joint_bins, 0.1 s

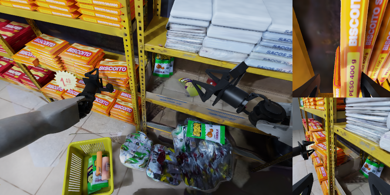R joints -69 -77 93 130 -72 13 -13, 522 -135 882, 74 67 -3, 67 -74 0, 75. L joints 56 61 -89 -91 -5 25 -31, 720 313 705, 99 -13 -1, -1 0 -100, 55. Torso joints -533. Base. Camera 164 59 1242, 60 0 -80, 0 -100 0

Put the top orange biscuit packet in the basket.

128 128 128 128 128 128 128 216 128 126 127 131 128 127 129 157 128 128 128 128
